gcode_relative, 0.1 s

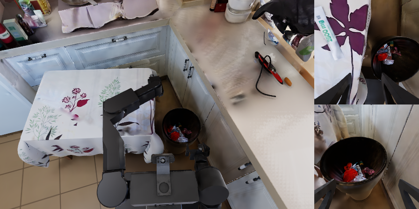R 286 -231 -77, 94 2 -34, 3 -100 1, 99. L 568 19 68, 8 -1 -100, 15 -99 2, 47. Camera -103 35 1054, 52 -2 -85, -3 -100 1

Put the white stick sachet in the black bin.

T2 G91 G1 X10.0 Y22.8 Z1.1 A0.5 B1.5 C4.1 S48.1
